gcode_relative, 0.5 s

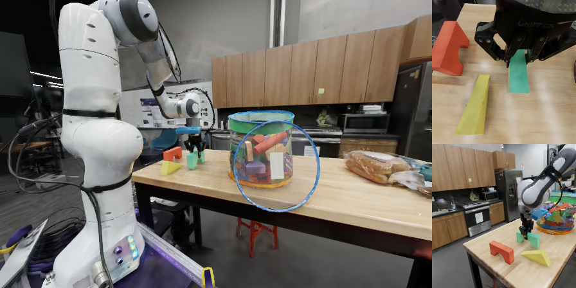R 493 118 58, -3 -2 -100, 25 -97 1, 38. Camera -163 -468 308, 81 55 -21, 55 -83 -4

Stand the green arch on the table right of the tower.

G91 G1 X0.6 Y-0.5 Z0.5 A-0.2 B0.2 C0.0 S0.1
